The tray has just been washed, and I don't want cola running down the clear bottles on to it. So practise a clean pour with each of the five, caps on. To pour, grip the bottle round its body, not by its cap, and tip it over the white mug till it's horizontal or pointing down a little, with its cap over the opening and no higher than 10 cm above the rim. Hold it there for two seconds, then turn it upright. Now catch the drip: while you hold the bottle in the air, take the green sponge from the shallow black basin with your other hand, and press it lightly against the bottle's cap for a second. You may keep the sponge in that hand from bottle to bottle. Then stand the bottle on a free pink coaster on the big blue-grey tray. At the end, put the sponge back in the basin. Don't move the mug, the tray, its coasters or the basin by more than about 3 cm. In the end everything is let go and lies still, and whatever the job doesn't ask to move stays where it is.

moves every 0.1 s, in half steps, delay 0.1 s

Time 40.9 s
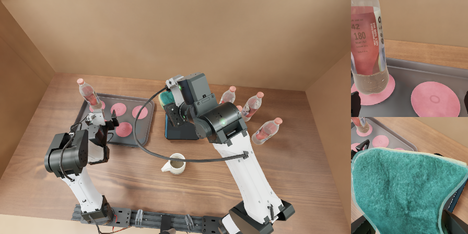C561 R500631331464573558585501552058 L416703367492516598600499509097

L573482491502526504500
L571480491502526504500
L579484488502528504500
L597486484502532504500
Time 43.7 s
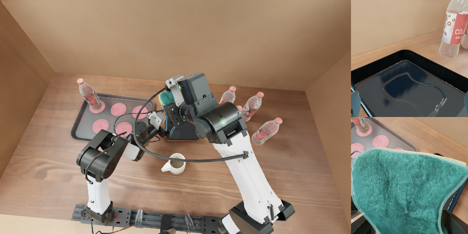C561 R500631331464573558585501552058 L501698357572513568569498428097

L573506487502526502500
L573506489502526502500
L579508488502528502500
L595506484502532502500
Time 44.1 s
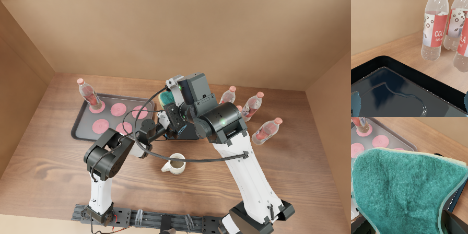C561 R500631331464573558585501552058 L513698356580513559559498420097

L575508482502526504500
L573508483502526504500
L579508486502528504500
L593508485502532502500
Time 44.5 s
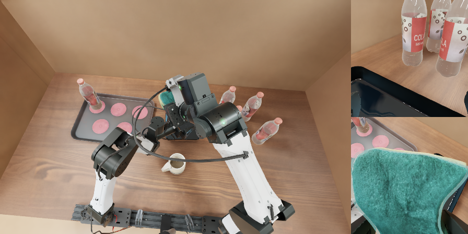C561 R500631331464573558585501552058 L525698355587513548549498413097

L573508483502526502500
L573510483502526502500
L579512484502528502500
L591512485504530502500
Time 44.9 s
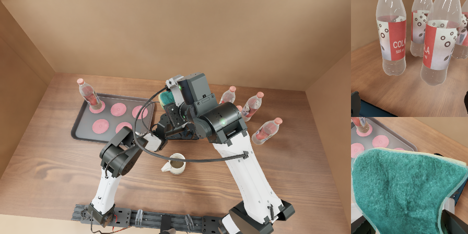C561 R500631331464573558585501552058 L537698354592513537538498407097

L572512481502526502500
L563514484502522502500
L555516490502516502500
L554518495502514502500
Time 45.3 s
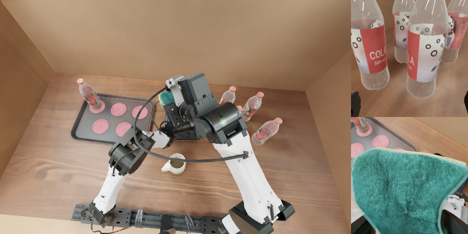C561 R500631331464573558585501552058 L547698352595512528528498404097

L547522491502514502500
L539520492502512502500
L533518493502510504500
L529516493502510504500
